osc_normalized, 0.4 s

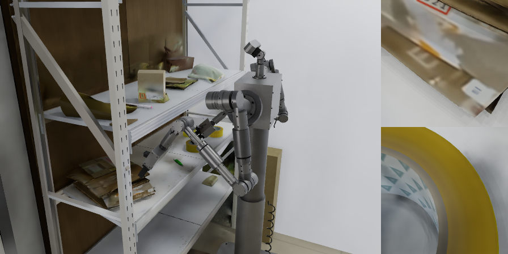R 405 -238 50, 67 36 -64, 47 -88 0, 70. L 367 444 158, 57 -1 -82, 2 -100 3, 78. Camera -350 1654 881, 35 -87 -34, -93 -38 0

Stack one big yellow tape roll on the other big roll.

[0.005, 0.004, -0.112, 0.000, 0.000, 0.000, -0.59, 0.000, 0.000, 0.000, 0.000, 0.000, 0.000, -1.00]
